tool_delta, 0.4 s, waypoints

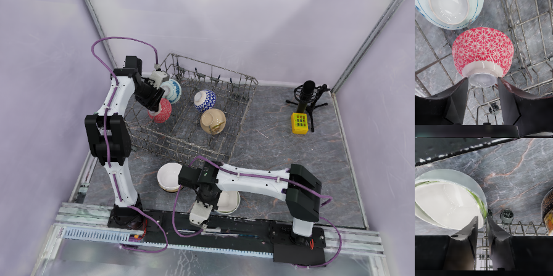R 27 863 275, 1 100 0, -95 1 31, 16. L -224 798 634, 34 87 35, 72 0 -69, 48. Camera 940, 1 86 51, 100 -1 0

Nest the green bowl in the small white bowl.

R501501500500500500484 L500500500500500500456
